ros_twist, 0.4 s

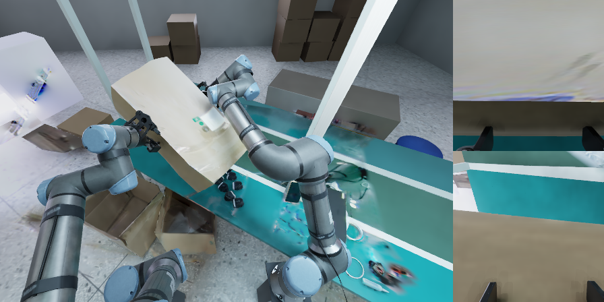R 739 58 416, -1 73 -68, -48 -61 -64, 88. L 494 250 438, 73 -8 -68, -54 -68 -49, 88. Camera -92 -45 989, 66 -3 -75, -5 -100 -1

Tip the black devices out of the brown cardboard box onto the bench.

right_twist: {linear: {x: 0.003, y: 0.014, z: -0.022}, angular: {x: -0.09, y: 0.07, z: -0.10}}
right_gripper: {position: 0.088}
left_twist: {linear: {x: 0.029, y: 0.041, z: -0.023}, angular: {x: -0.07, y: 0.07, z: -0.10}}
left_gripper: {position: 0.088}
